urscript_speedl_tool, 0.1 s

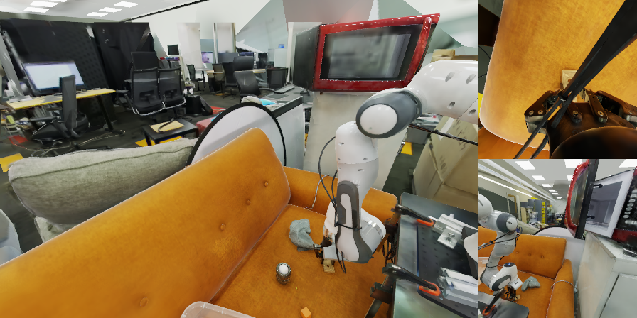R 353 812 505, 1 100 -1, -99 1 16, 39. Camera 884, -2 49 87, 100 4 0

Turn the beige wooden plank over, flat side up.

speedl(in_tool([0.000, 0.000, 0.000, -0.02, 0.03, 0.03]), a=5)
rq_move(255)
